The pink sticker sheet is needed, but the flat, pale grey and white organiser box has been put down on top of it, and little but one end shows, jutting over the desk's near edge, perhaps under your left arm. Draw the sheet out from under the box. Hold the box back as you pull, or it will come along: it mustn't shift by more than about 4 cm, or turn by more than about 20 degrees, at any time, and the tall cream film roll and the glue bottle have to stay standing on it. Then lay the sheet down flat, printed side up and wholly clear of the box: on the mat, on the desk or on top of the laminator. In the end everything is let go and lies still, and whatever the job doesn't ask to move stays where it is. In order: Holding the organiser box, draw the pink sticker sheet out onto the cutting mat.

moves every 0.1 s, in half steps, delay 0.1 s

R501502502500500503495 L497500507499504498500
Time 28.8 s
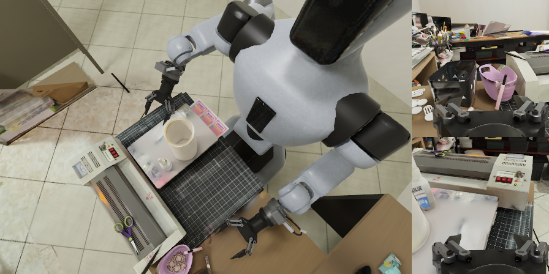C573 R446704328458558430415504553090e555657426 L514702210421528446444502583090e647675304

R500502503499498506495 L495502514497508500495
R501508509499498508490e506468518 L491504531493518497491e540478456
R503512515498498511493e511460519 L487510547489528495492e548470443
R514516519498496518489 L482512567485538493491
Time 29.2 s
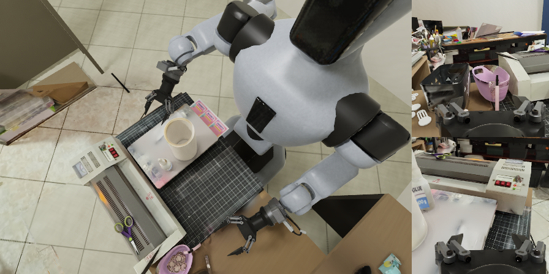C573 R445704329456554429415499552083e556654426 L513701214416526452452506587084e651673299

R516512523498496524493 L480512581483544493494
R524510527500498524490e543450501 L481512590481548491491
R527504527501498529493e537438507 L482512592480550492494
R539502526505496531490 L485512592481550494491
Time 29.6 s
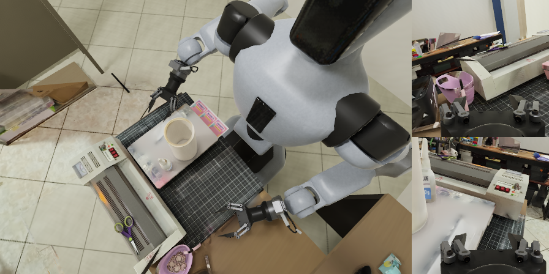C573 R448704333448544427415482550071e564646427 L508703231406526478482520596074e659667287

R544502530505498531493 L487512591483550493494
R550496528506500533490e549432489 L490508591481550494491
R557498531509502533492e541424492 L490506591479550495494
R568500525511500529489 L492508592479550495492
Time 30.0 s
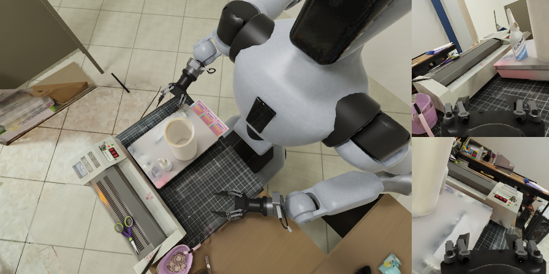C573 R456702338439532427422458547060e574634424 L506705250405529509518533593064e662663272

R563498526512502526493 L494504591480550497494
R558496525512502523490e545448467 L497504591480550497491
R556496523512502523493e522440486 L500504592479550495494
R561500520514500522495 L504502591479550498500
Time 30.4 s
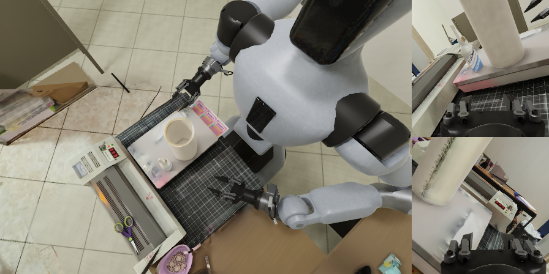C573 R468700343433525430433438542049e584623418 L506707269414535537550544575054e658663258

R562502522514502519500 L505498593480550500500
R562508524515502521500e496446508 L510500592479550498500
R566514524517500520500e491456511 L511496593479552498500
R572528524520500520500 L512494592478552501500
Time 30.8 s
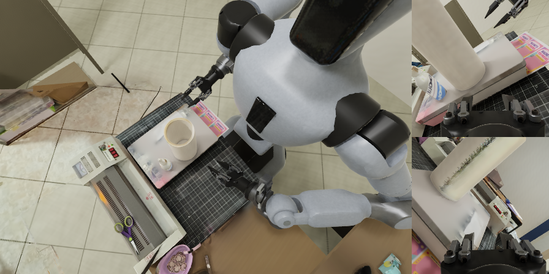C573 R479700347429520433446423534046e586613417 L508708287433545559574551544053e649667248

R574534528522500521500 L511490591480550502500
R577544531526500523500e495492506 L511490593478550501500
R577550531528500524500e491502511 L511490593478548501500
R576558524528498522500 L504488591478548504500
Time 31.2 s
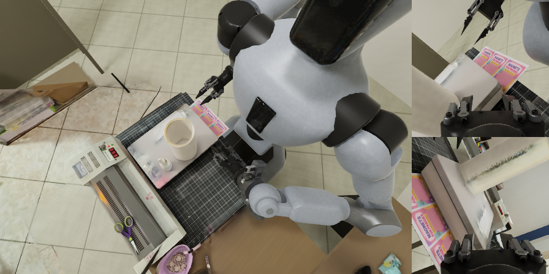C573 R493706352425518436462410519046e586610417 L512708306458556571584554507053e632676241

R571562520528498522500 L499488587478548504500
R556560516525500521500e493538507 L487488574480542502500
R547560510523500518500e485542513 L479492560481536501500e355504457
R536550501519498513500 L476494542486528501500e373484447
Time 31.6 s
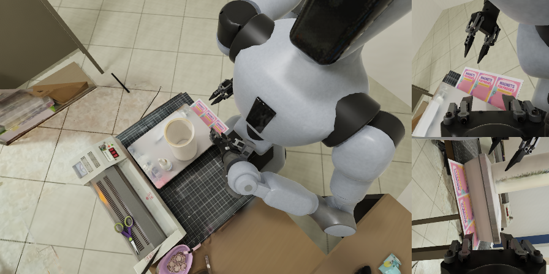C573 R506717356423517439478402500046e586616417 L511706322480567572580553473053e608685239

R527544500515498511500 L477500526487522499500
R514528499509500509500e477528519 L483502517492514499500
R509520499506500505500e463520534 L487500512494508499500e447474467
R508510494 L496500505e470472465
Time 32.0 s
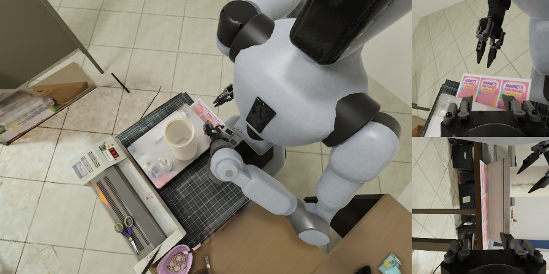C573 R510724357421517441486401490046e584622418 L507705327489572569576551459053e589683233

R505504496 L499502496
hold
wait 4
R492502489498494501494 L493520517496502501500
R481506477495486504494 L486536535491502504500
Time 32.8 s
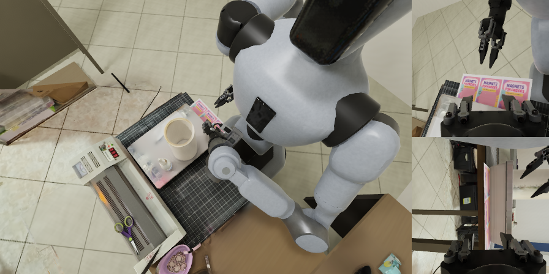C573 R510725356422517439486401489045e580624422 L506706328490573567575550457053e585680229

R484504482497490502500e446522541 L492524530495502504500e465484486
R481502484500494503493e441518545 L495522524497502502500e467476475
R486500473498492501494 L487532512492502503500
R477498472498494501500 L489532523494502502500
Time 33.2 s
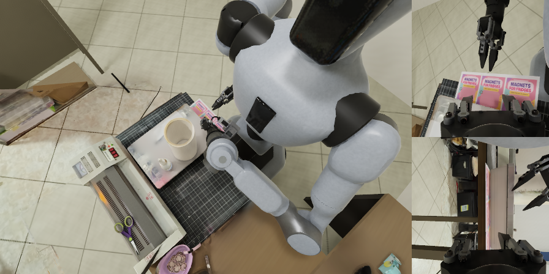C573 R507726353426515434489401490037e572627428 L504712332489576564574550454053e580678228

R487498485e464512521 L493518515e474488492
R489498488498500501494e460512524 L495514511498502501500e477482485
R491498484497498500494 L494518505
R488498484 L493518507497500502500
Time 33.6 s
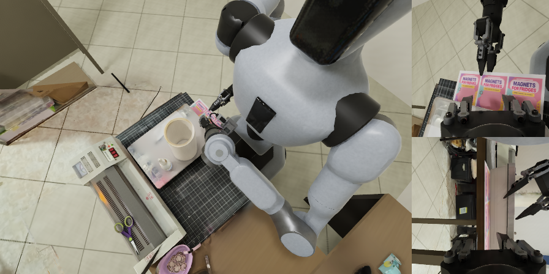C573 R504726349427514433489401490032e566630432 L502716335489577563573549453053e576677227

R489498488 L494512509
R490498490e478506511 L497510510498502501500e485492496
R491498491e475506513 L496510508e483490493
R493498490 L494510505
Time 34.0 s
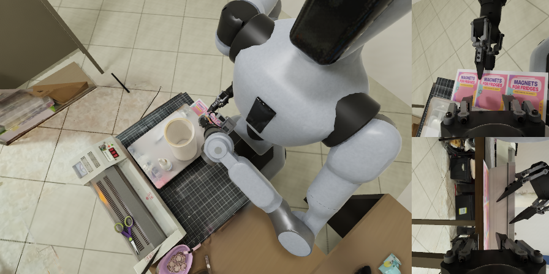C573 R502726348427514433489401491030e563631433 L501719336488578562572549452053e574677227

R493498490 L496514505498500501500
R495498494 L497514502
R496498495500500500471 L500514500
R499498498500500500471e489502505 L502514499
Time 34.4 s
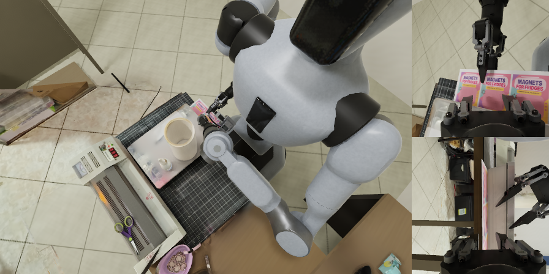C573 R501726346427514433489401491025e561632434 L500718338487578562571551451052e572676227

R499498498500500500481e489502505 L502514499
L503514498
L503514498
L503514498
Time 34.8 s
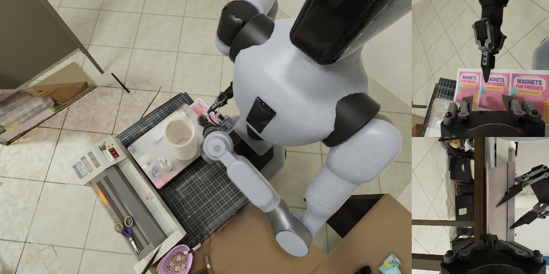C573 R501726346427515433489401490001e560632434 L500718338487578562571551451052e572676227

L503514498
L503514498
L503514498
L503514498
L503514498
L503514498
L503514498
L503514498
L503514498
L503514498
L503514498
L503514498
L503514498
L500506497495498496492
L498500497494496495492
R505498504 L497498500496498498494
R511500512 L497498502
R516502518502500499500 Le492488489
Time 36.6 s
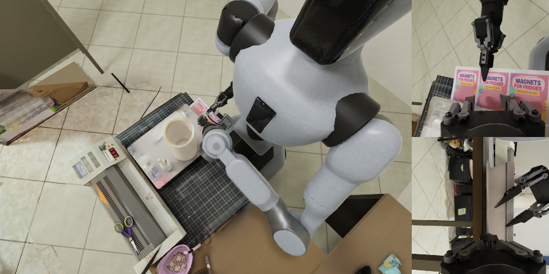C573 R501725346427513433490401491001e560631434 L500719337488580559573547451045e570676227

R519506523e491486509 Le491484487
R520506525505500496500e490484510 L496500495
R520508525506500495500 L495500494
R522508526505500496500 L494500495
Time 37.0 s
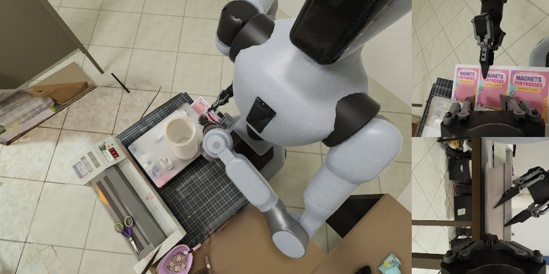C573 R503724348427514433489401491001e559630435 L501719338488579560573548451044e569674226

R522508526 L495502496
R524510530505500496500 L496502495
R525510531505500494500 L496502495
R527508534505500494500 L498502497e495488489
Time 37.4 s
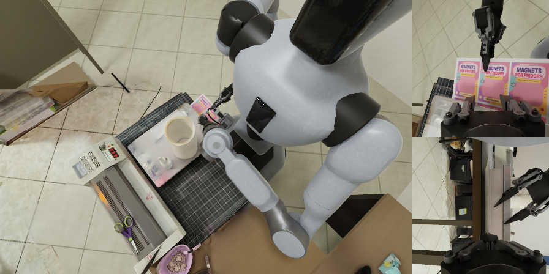C573 R505724351428515433489401490002e559628435 L501718338488579560573548451044e569674226

R529506536506500495500 L498502497e492486489
R531508539506500495500 L499504496
R530508542506500495500 L499504496
R532508544508500494500 L499504496
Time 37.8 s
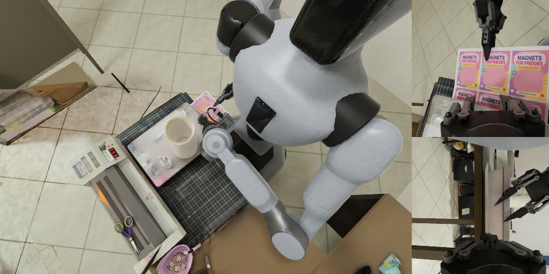C573 R509723355428517433487401489001e560624436 L500718338488579560573548451044e568673225

R533508545508500494500 L499506496
R533508545506500495500 L499504496
R534508547508500494500 L500504497
R535508549507500493500
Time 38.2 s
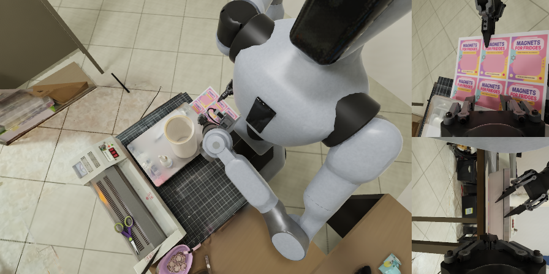C573 R514722361428520433485402487002e560620436 L500718338488579560573548451044e568673225

R536506550507500493500
R541506554510500493500
R544506557510500493500
R550506565510500493500
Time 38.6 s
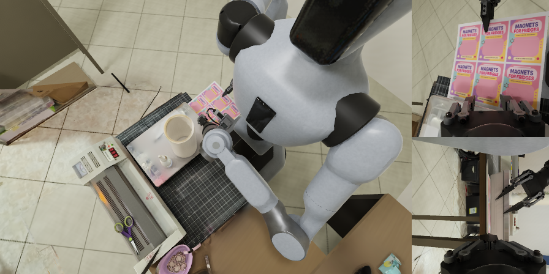C573 R520721368429523433483403485001e560616437 L500719337488580559573548451044e568673225

R551506567510502493500
R500500500500500500500 L500500500
R500500500500500500500 L500500500
R481478484491500509500
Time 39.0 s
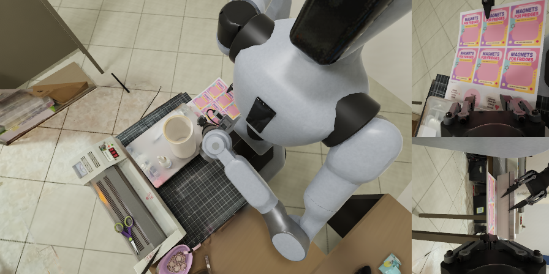C573 R523721371430525434481403484001e561614436 L499720336487580559573547451044e568673225

R501496509 L505496506
R500504507 L504494509
R500504507 L504494509
R500504507 L504494509
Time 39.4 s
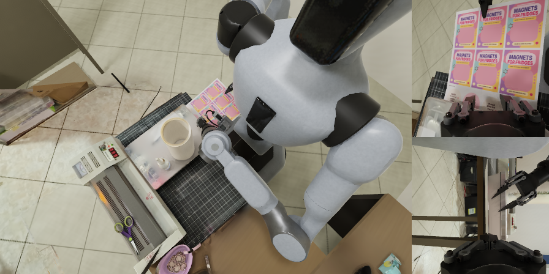C573 R522719369429521433483402487001e560615436 L499720335487580558574547451044e568672224

R500504507 L503496508
R500504507 L504496505
R499504506 L502498503
R501502504
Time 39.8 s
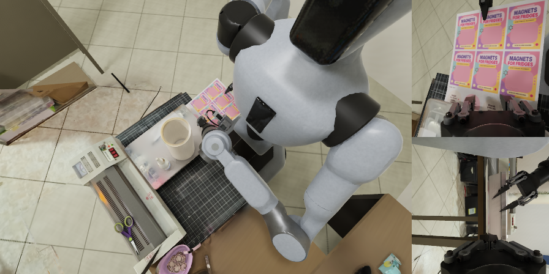C573 R522720370429522433483402486001e560615436 L499719336487580559573548451044e568672225

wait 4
R505500506 L498498504500498497500
R509500513503500498500 L496496508
R517502520 L496498505
R520500520502500496500
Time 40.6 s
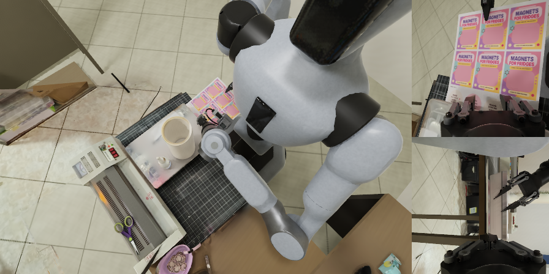C573 R523720372429523433483403485001e561614436 L499719338488580559574547452044e567673225

R524502522504500495500 L498500497
R525500524504500495500e514482492 L496500495
R529502526505500496500e516484491 L496502495
R527502527505500496500 L495502494
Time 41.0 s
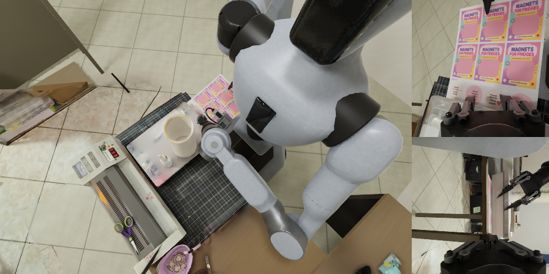C573 R526719376429526434481403483001e562611436 L500718338489579560574547452044e567673226

R528502529506500495500 L496502495
R532502531505500494500 L496502495
R532502531505500494500 L496502495e497490492
R534504530505500494500 L496502495e496490491
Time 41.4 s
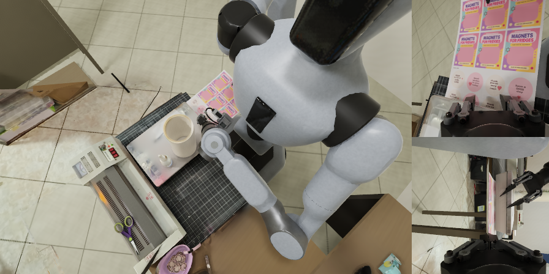C573 R531719382430529435478404480001e563609435 L500718338488579560574547452044e567673225

R533502528505500494500 L499504496
R530502525504500495500 L500502497
R525502521
R512502506
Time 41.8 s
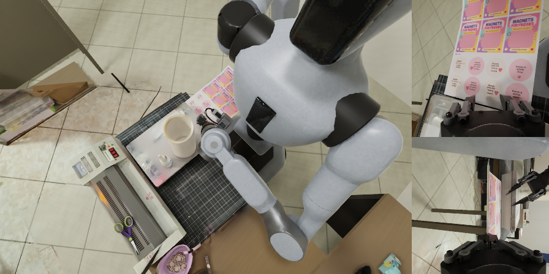C573 R537720388431534436475406477001e563607435 L499719338488580559574547452044e567672225

R508500501500500497500
R508500501
R510498503
R510500503502500499500
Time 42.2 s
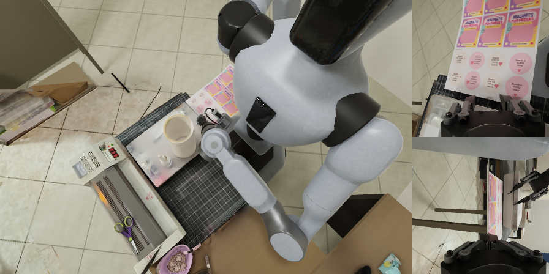C573 R538720390431535437474406476001e563606435 L499719338488580559574547452044e567672225

R510500503
R511498505
R508500501
R505500496
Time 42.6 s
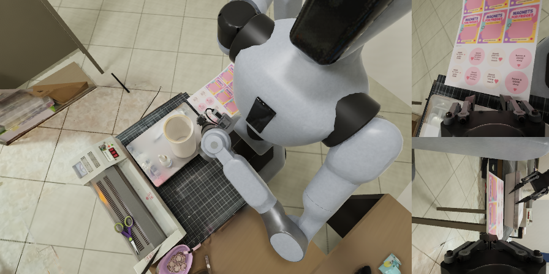C573 R540720392431536438474407474001e564606434 L499719338488580559574547452044e567672225

R501500494
R500498493
R500498493
R500500493
R500500493
R499500496
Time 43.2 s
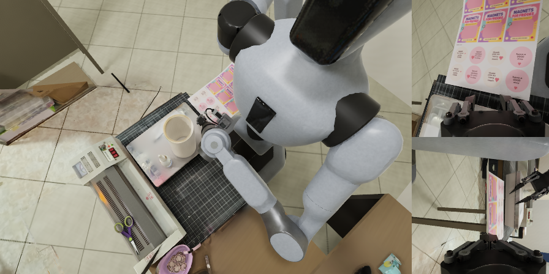C573 R541720392431537437474407475001e564606434 L499719337488580559574547452044e567672225

R500498497
hold
hold
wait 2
R496496508498500497500 L500486500
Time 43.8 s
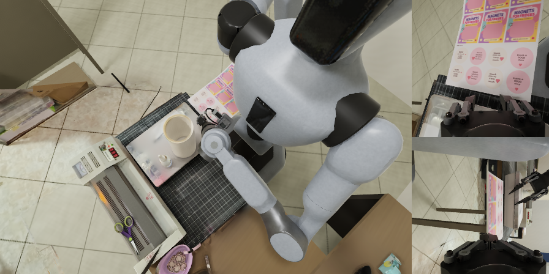C573 R540720391431536437474407475001e564606434 L499719337488580559574547452044e567672224

R489492515496502495500 L501472502
R475480538495506494500 L517458493508502497500
R464468556494508492500 L534450485514504495500
R452452574493508490500 L565468453519502492500
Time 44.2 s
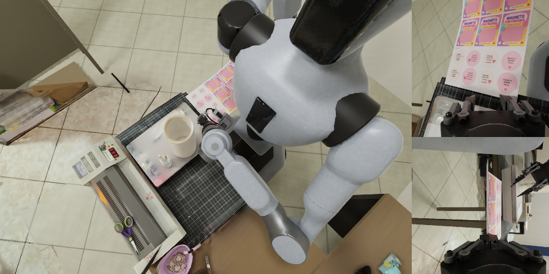C573 R538717396430537439469407480001e561603435 L502713336490578562575547453044e570670222

R444440583490508490500e461438508 L591482434526502488500
R431430579489508491500e464436501 L569488408523496488500
R423424575488510497500 L536480393519492492500
R409422556485508503500 L493474381510486497500
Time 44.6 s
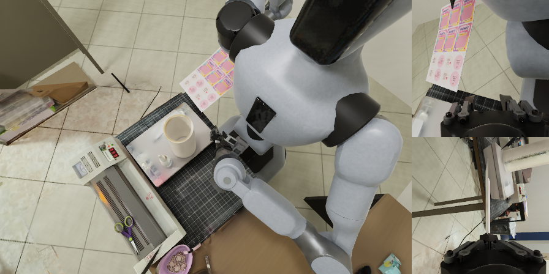C573 R526704412428537441461408490001e555592436 L516709320495568573579548461044e592664213

R399426541483508507500 L469474379503482498500
R387432508485506516500e537480476 L454468382502482499500
R383442481484504522500e528498484 L453466381500482500500
R385452447484502526500 L449466381500482500500
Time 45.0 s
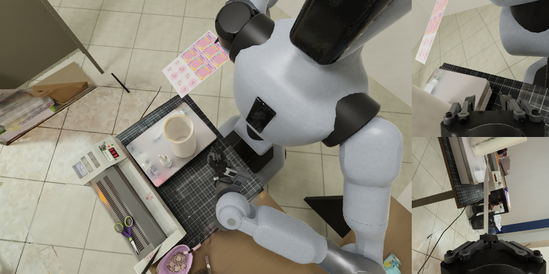C573 R506691417423525441466406504001e558586433 L510703297488566575584547472044e603654207

R391462428487500527500 L447466385498482501500e510476490
R404458411486498525500e539534489 L444466385498480501500
R414454404484496526500e547542486 L445464387498480501500
R427440402484494529500 L442464386498482501500
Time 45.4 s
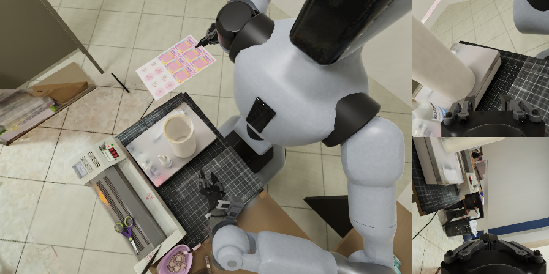C573 R486683403421506439482402513001e563590432 L500697273478566572587547483044e606648205

R439436399487490529500 L441464387500482500500
R455432397488488528500 L436464388500482500500
R467430393486486528500e523544494 L436464391500484500500
R480430391487484527500e526546491 L433464393500484500500e455470483
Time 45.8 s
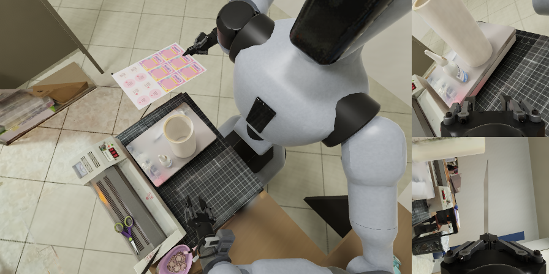C573 R476671382426485434500402522001e566597432 L489690250470567568588546494044e602644202

R488430391490486527500 L430466393499484498500e448464483
R501438388494484526500 L433470393499484498500
R511444386496482528500 L435470399499484498500
R522454388499480526500 L446472408499486498500
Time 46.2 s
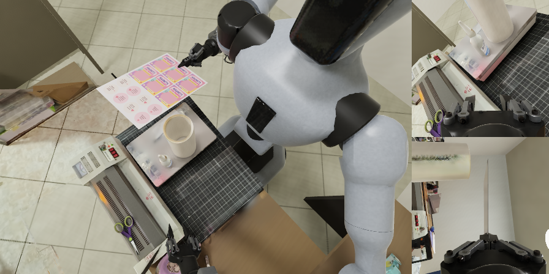C573 R475658360438469428515405528001e569606431 L476683228463568563589545503044e592638199

R531458386500480524500e474532519 L453470418500488500500e457460492
R539466390505478524500e463526524 L466474433501490502500e473458490
R546470393505476521500 L479482444497492500500
R549474398505476521500 L488488469
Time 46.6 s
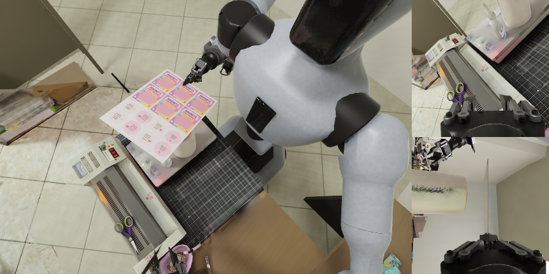C573 R482652337456462418527408528001e565612434 L468677212457568559588545511044e585632198

R552476398507474520500 L491492484500498500500
R553482403509472516500e447526526 L495498496e501476494
R557482405509470513500e438524527 Le504472495
R558488406511466509500 L504504502
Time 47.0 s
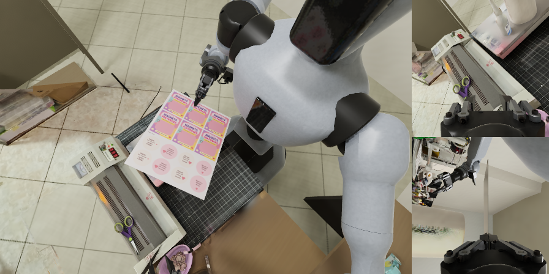C573 R493649317477464409533410527001e558619437 L466675208456569558588546513044e584629197

R556490407512466506500 L502504503
R556496410511462502500 L499502506
R554500411512460499500 L500500507e502480496
R551518414515462497500 L499500506e502476496
